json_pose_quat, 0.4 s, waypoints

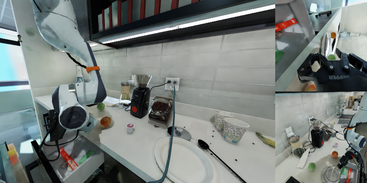R 350 159 55, 41 79 -45, 21 40 89, 60. Camera 91 -410 355, 85 48 -21, 50 -86 4
{"arm": {"position": [0.350, 0.159, 0.055], "rotation": [0.121, 0.201, 0.828, 0.510], "gripper": 0.060}}

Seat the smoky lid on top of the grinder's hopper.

{"arm": {"position": [0.363, 0.180, 0.053], "rotation": [0.123, 0.198, 0.828, 0.510], "gripper": 0.059}}
